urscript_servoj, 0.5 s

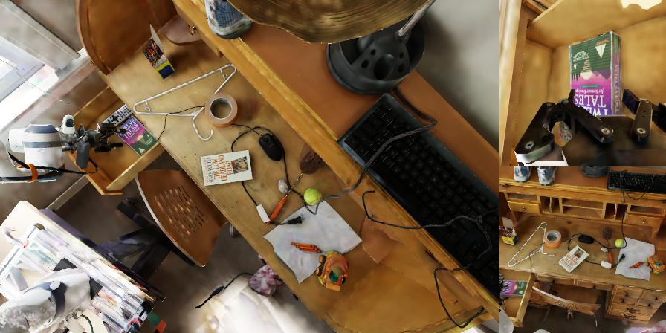R joints 40 58 3 -107 -84 129 43, 486 261 58, 56 -50 -66, -74 6 -67, 75. Camera 627 -287 1091, 7 5 -100, 58 -81 0
servoj([0.7025, 1.0054, 0.0473, -1.8701, -1.4610, 2.2494, 0.7566])
rq_move(29)

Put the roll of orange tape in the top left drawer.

servoj([0.6943, 0.8971, 0.0584, -1.9516, -1.4381, 2.2420, 0.7212])
